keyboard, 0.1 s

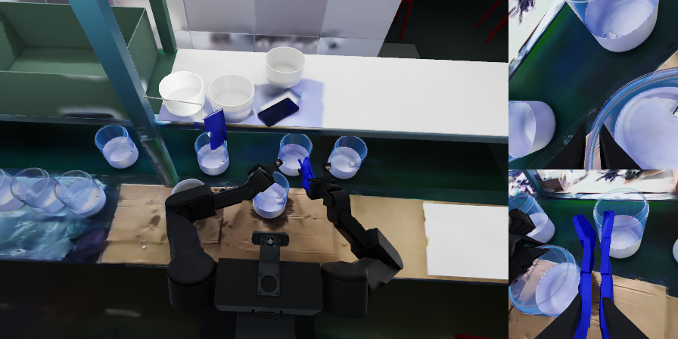R 235 969 556, -35 56 75, 94 21 28, 15. L 54 1065 644, 12 74 66, 66 44 -61, 13. Camera 1254, 1 85 53, 100 -2 0

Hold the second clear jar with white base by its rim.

R> x15 L> w1 x13
